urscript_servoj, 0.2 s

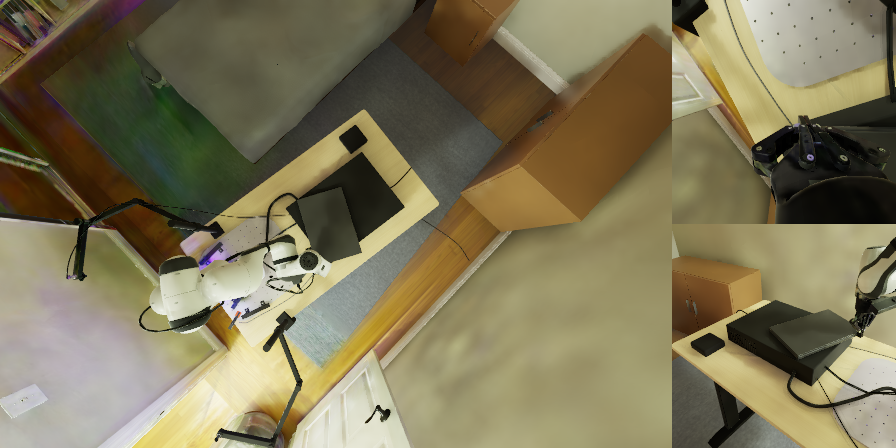R joints 107 -2 51 -153 1 149 -2, 154 377 17, 0 -5 -100, -94 34 -1, 0. Camera 194 489 1452, -8 6 -99, 60 80 0
servoj([1.8670, -0.0344, 0.8971, -2.6626, 0.0104, 2.5920, -0.0293])
rq_move(255)

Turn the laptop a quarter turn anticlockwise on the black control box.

servoj([1.8526, 0.0176, 0.8917, -2.6013, -0.0369, 2.6041, -0.0345])
